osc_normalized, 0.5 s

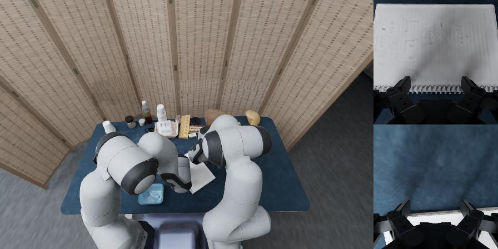R 451 -182 19, 2 -3 -100, -88 -47 0, 85. L 326 -39 28, 22 -36 -91, -84 -54 1, 85. Camera -109 -67 1082, 63 0 -77, -1 -100 -1

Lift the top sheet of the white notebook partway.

[0.002, -0.001, -0.061, 0.000, 0.000, 0.000, -1.00, -0.005, 0.004, -0.026, 0.000, 0.000, 0.000, -1.00]
